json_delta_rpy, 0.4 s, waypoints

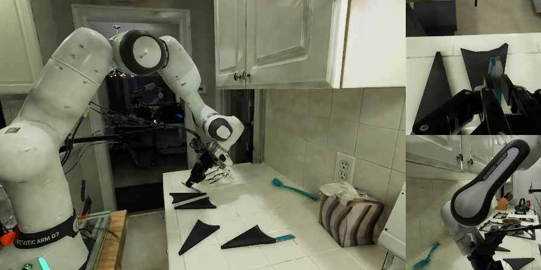R 399 273 60, -65 7 -76, 7 100 3, 17. Camera 282 -526 462, 22 95 -23, 97 -24 -4

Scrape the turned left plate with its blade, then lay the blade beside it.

{"arm": {"position": {"x": 4.0, "y": -4.0, "z": -5.4}, "rotation": {"roll": -1.4, "pitch": -0.2, "yaw": 1.4}, "grip": 0.00}}
